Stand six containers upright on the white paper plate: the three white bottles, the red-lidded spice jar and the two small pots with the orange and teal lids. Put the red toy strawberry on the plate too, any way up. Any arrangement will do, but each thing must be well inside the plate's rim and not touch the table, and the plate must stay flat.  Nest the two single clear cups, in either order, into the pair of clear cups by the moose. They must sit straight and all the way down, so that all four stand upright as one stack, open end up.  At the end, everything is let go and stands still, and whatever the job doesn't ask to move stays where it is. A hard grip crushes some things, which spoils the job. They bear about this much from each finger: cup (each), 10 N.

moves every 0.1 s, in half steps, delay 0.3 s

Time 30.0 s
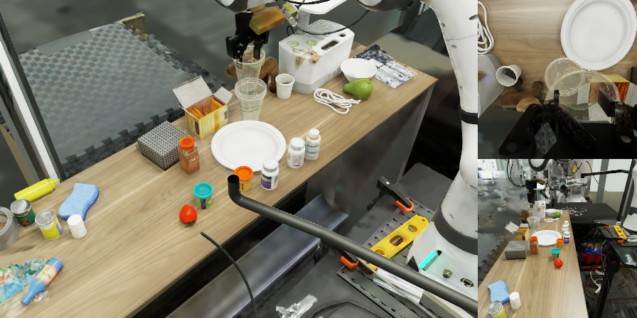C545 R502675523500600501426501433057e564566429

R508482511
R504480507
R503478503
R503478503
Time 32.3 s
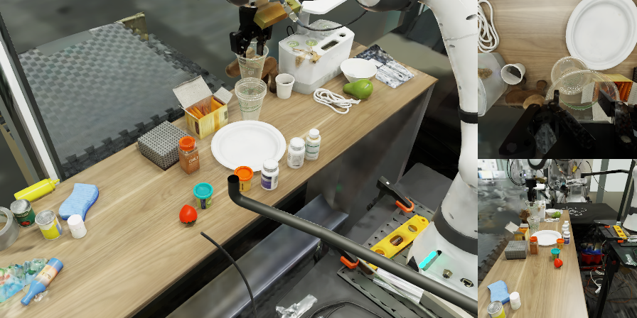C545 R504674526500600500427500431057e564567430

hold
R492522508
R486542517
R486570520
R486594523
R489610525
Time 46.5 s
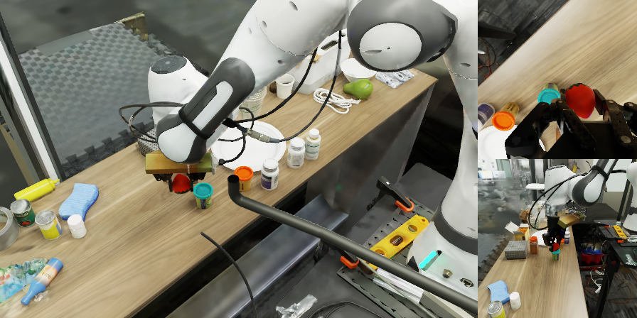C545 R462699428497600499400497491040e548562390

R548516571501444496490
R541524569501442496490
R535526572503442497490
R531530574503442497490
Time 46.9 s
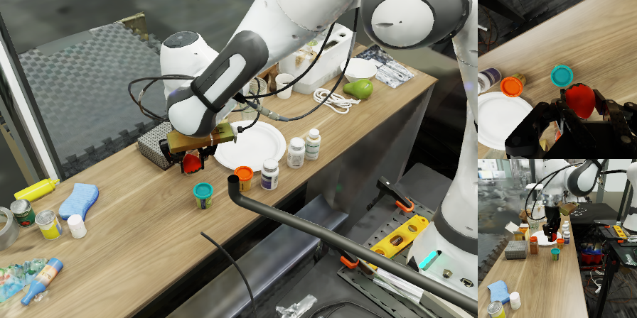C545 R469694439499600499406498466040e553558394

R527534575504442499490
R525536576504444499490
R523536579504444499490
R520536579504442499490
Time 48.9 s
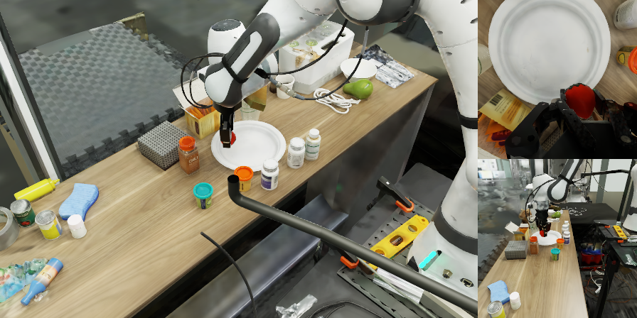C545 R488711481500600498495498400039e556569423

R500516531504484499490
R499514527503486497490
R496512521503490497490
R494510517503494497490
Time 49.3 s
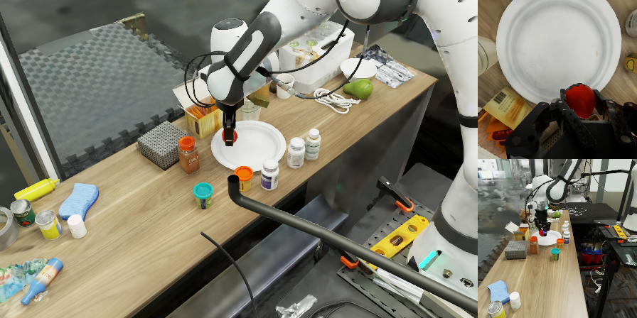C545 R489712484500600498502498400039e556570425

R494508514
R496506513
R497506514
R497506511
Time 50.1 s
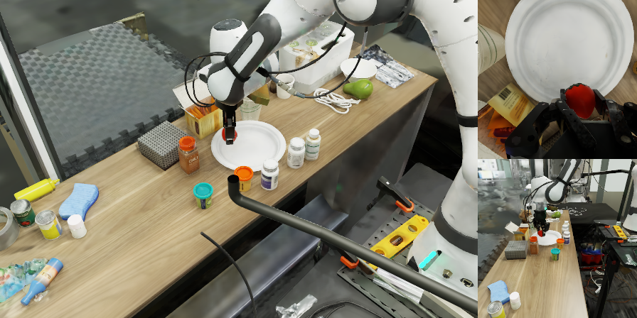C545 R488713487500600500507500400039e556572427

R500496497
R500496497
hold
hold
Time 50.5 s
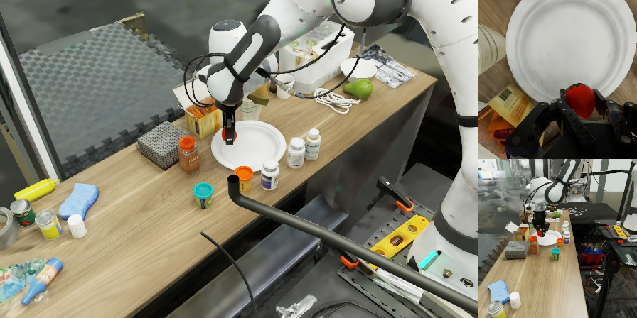C545 R488713487501600500507500400039e556573427

hold
hold
hold
R500512503
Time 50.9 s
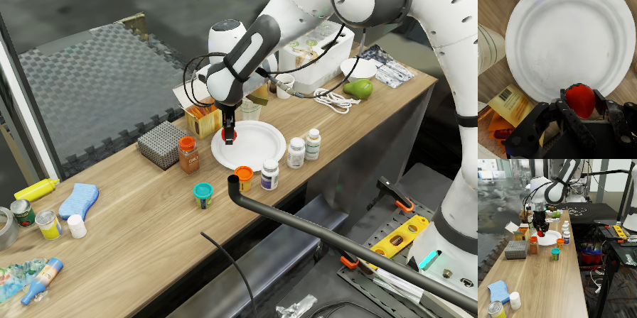C545 R488713487501600500506500400039e556573427

R497528508
R497546508
R497562508
R500564506
R503560503
R499542504
R496526507503500506490
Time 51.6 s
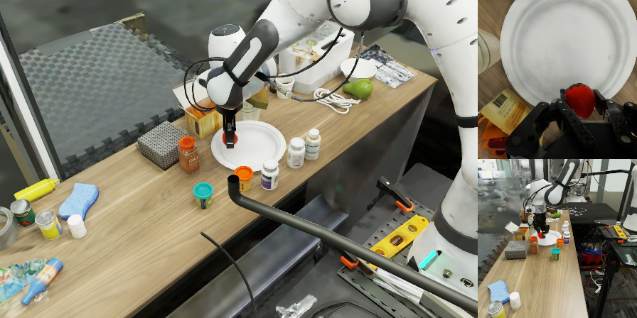C545 R489718486502600498506498400039e555575428

R492512508503500506490
R490506510503500506490
R492506508
R492506508
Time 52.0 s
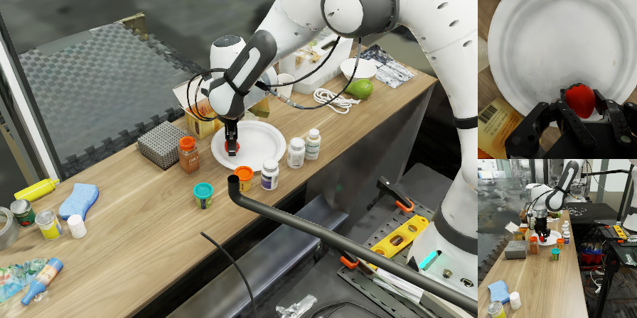C545 R490723486503600498506498400039e553579430

R494508506503500503515
R497508503501500501515
R499506501501500501515
R499502501500500500510
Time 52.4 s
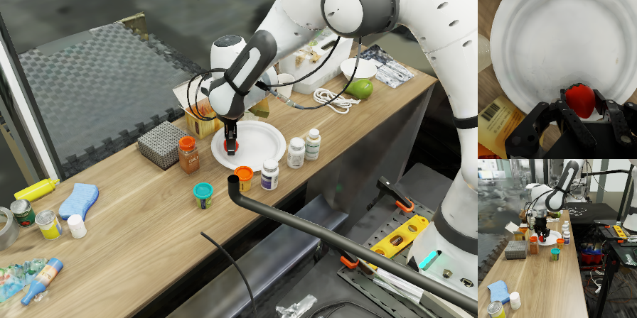C545 R489723486501600499506499400039e553579430

hold
hold
hold
hold
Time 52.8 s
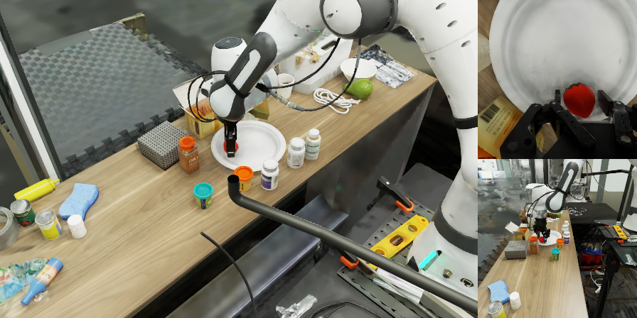C545 R489724487501600500506500400055e553580430

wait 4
R501478499
R501456499
R499426487
R499400476
R493406448500500500520
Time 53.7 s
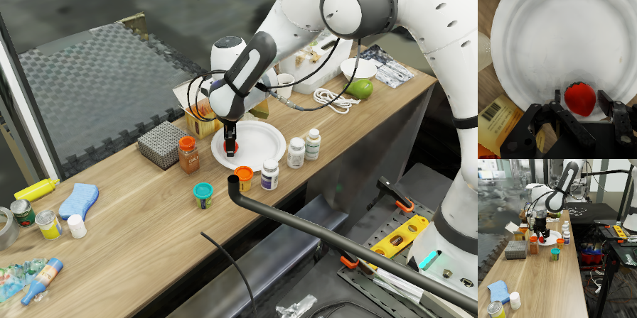C545 R489724487501600500506500400055e553579430

R492422421500500500520
R492450401499502499517
R493470391499502499509
R493482391
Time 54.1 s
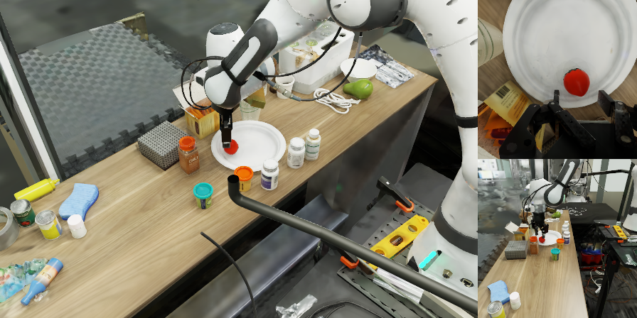C545 R486714486500600500507500400062e554574427

R492486395
R490486400
R487486402
R487484402
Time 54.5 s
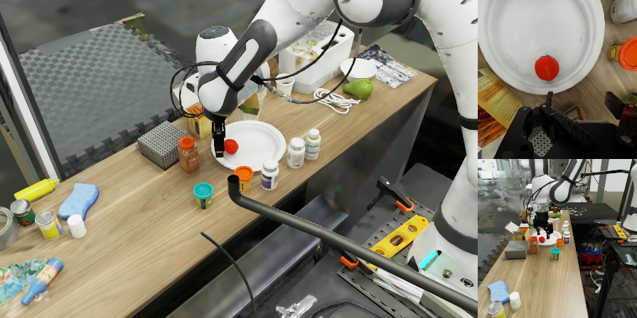C545 R482711472501600499508499400075e554569420

R486484404
R487484408
R490484419
R494484432
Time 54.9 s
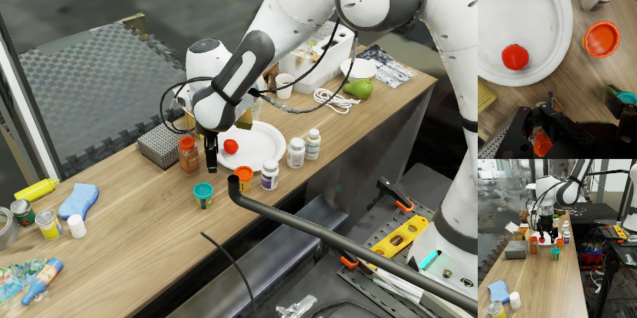C545 R478711458501600499508498400075e552567415

R501486456
R504486465
R506486469
R506486469
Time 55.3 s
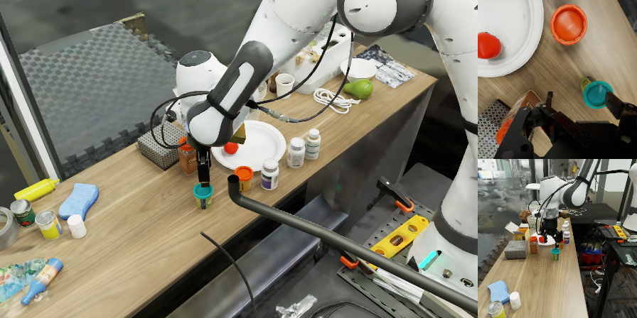C545 R474711446502600499508498400075e550566410

R503486469
R504486470
R504486470
R504486473
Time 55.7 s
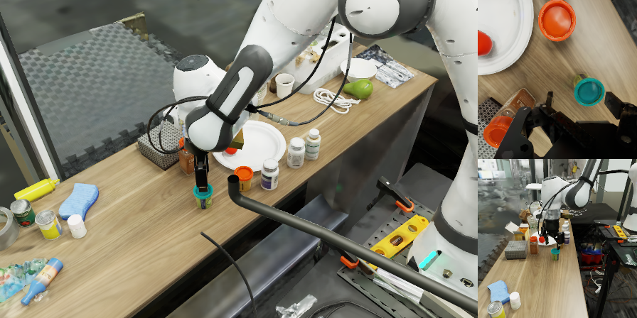C545 R473711443502600499507498400075e550566408

R506486475
R507486479
R510486484
R511486489
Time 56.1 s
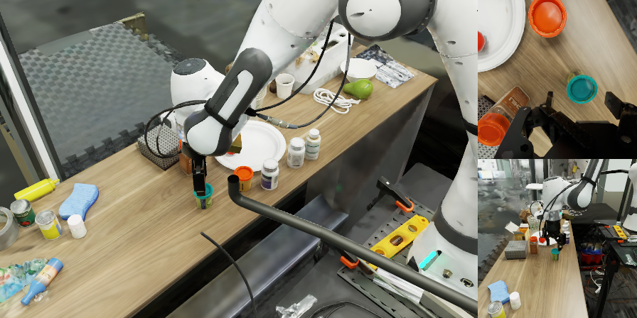C545 R472711440502600499507498400075e550566407

R511486492
R511484492
R510486493
R508488494
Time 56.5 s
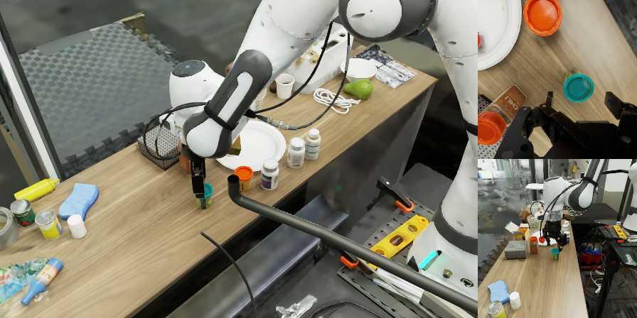C545 R472711438501600499507499400075e550565406

R506494497
hold
hold
R497504503
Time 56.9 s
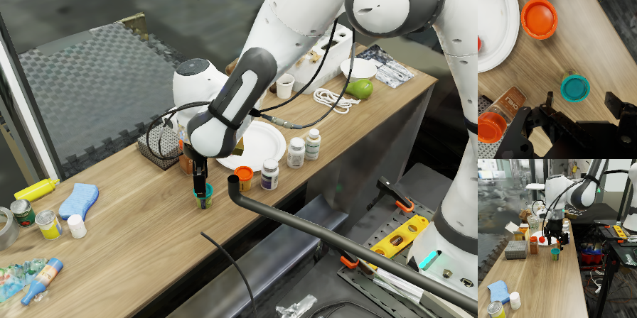C545 R473709437500600499506499400075e551563406

R497504503
R497504503
R497504503
R496504501
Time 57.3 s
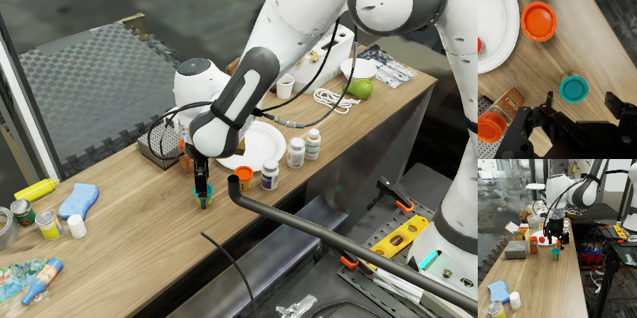C545 R474709437500600500506500400075e551563406

R496504501
R496504501
R496504501
R493522504
R492540506
R493552504
R497558503
R497544503
R496526504
R493510504
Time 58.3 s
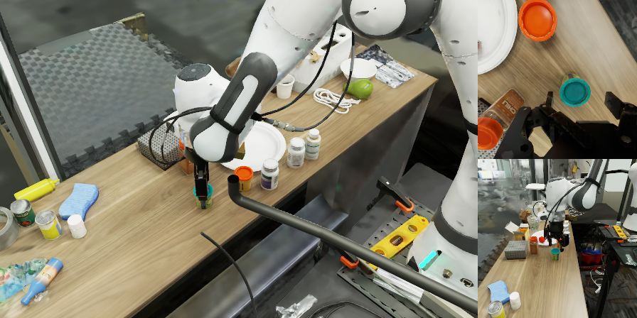C545 R474713437500600500506500400075e550565406

R493502504
R494500503
hold
R501504501499500499460
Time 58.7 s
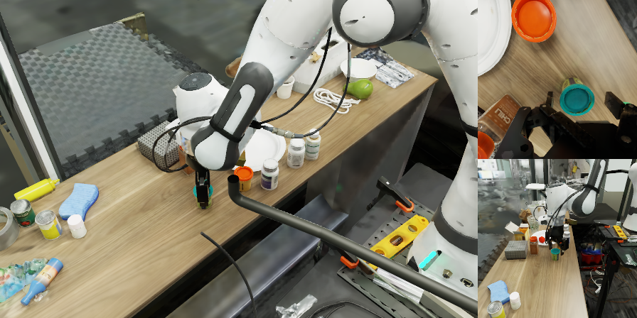C545 R474717437500600500506500400075e548568407

R503504500499500499460
R503502500499500499460
R503500500499500499460
R501498499500500500460
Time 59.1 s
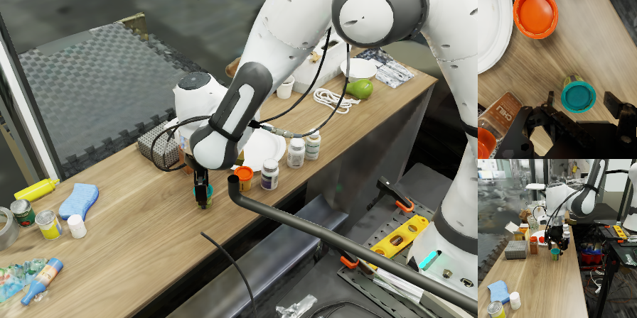C545 R473717437500600500506500400067e547568407

R503498497499500499460
R503498497499500499460
R503498497499500499460
hold
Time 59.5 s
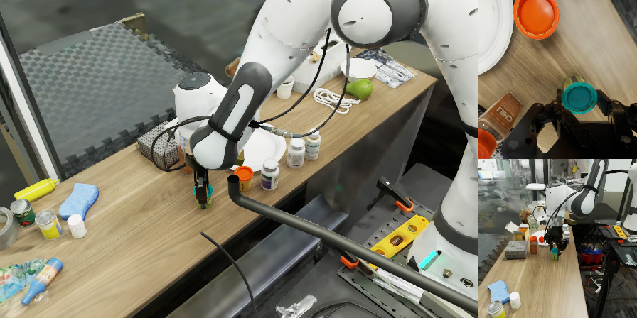C545 R473717438500600500506500400051e547568407

hold
hold
hold
R501476501
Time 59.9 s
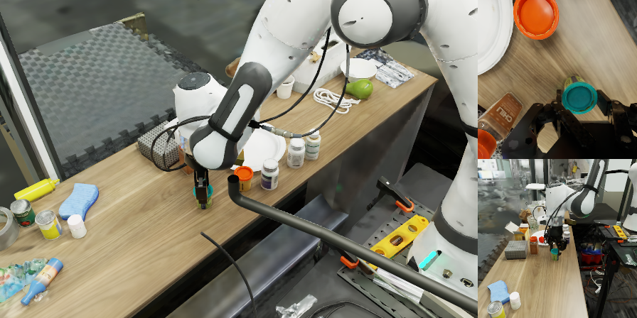C545 R473717438500600500506500400051e547568407

R503452503500502500490
R508428525500516500490
R516408547501528501490
R524414569501540501490
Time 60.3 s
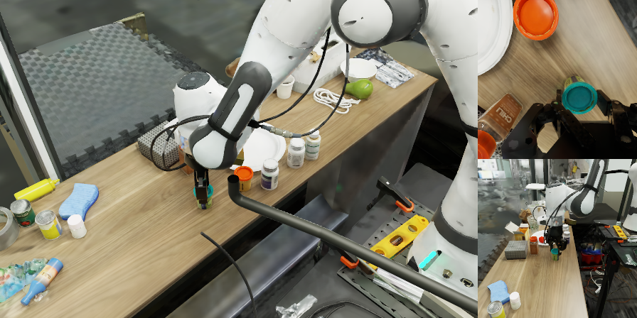C545 R473717438501600499506499400051e548568407

R531430582501548501490
R535452586501552501490
R535470586501556501490
R532480586500556500490
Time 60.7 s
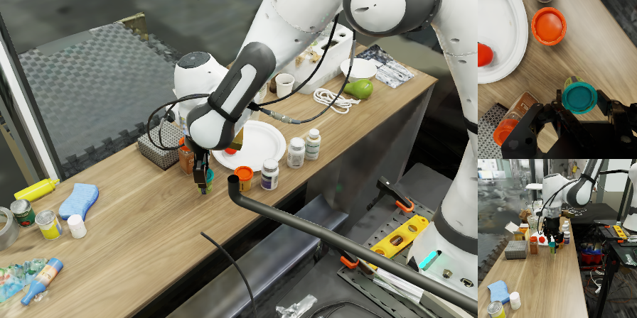C545 R474707445501600499493500400051e552564408

R530482586500556500490
R524482589501556501490
R521486592501558501490
R518488592501558501490
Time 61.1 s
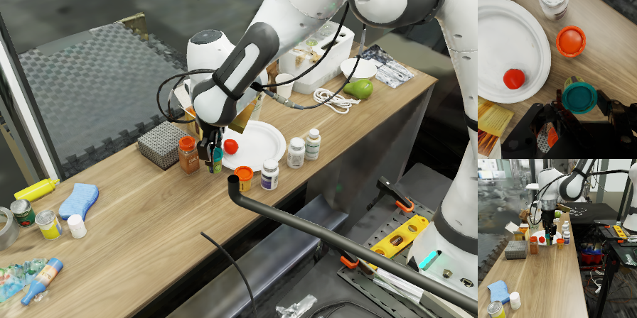C545 R480703458501600499467500405051e555562410

R518492592501558501490
R518496595501556501490
R517496596500556500490
R508500571500540500490
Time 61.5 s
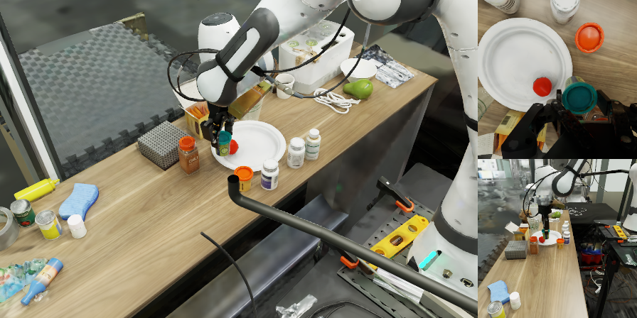C545 R485700472501600499442500418051e556562413

R506500565501538501490
R503502559503536500490
R504502558503536500490
R501502547503526500490
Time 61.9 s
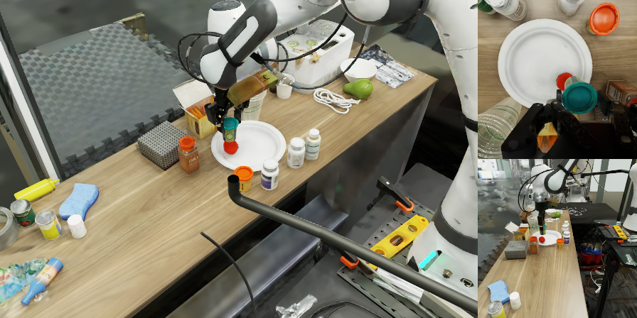C545 R489700484500600499424499434051e556564416

R501504541501522501490
R500506537501520501490
R500508534500520500490
R500508534501518499490
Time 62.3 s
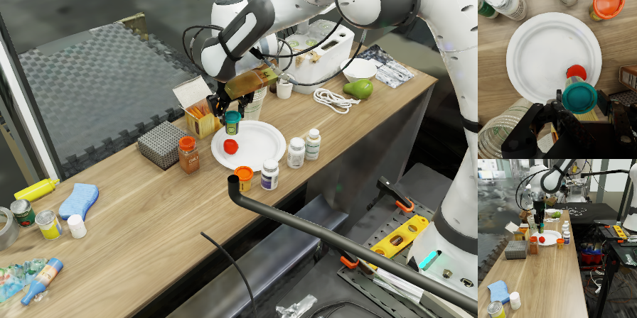C545 R491700490500600499416500446051e555566418

R499508533503516500490
R499506530503516500490
R497506528501514501490
R499506527501514501490
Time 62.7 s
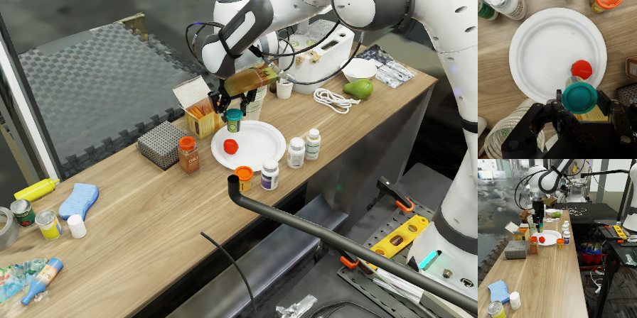C545 R492701494501600499412500453051e554568420

R497504523501510501490
R497502517503508500490
R496500513503506500490
R494498511
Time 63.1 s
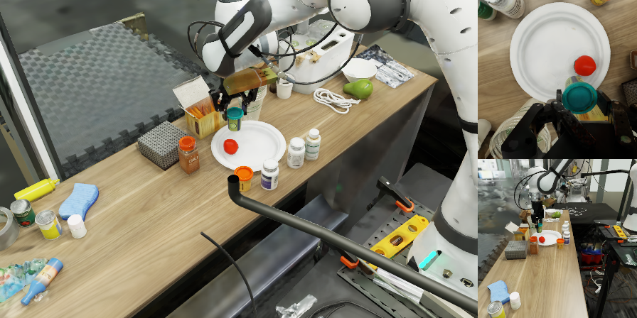C545 R492702497500600499409500458051e554570421

R494498511
R496498510
R496500507
R496500504
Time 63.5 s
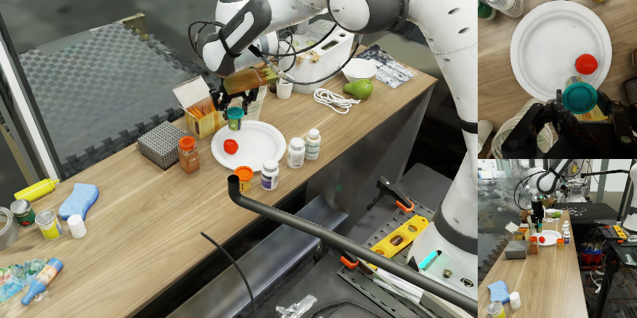C545 R492702497500600499409500459051e553570421

hold
hold
hold
hold
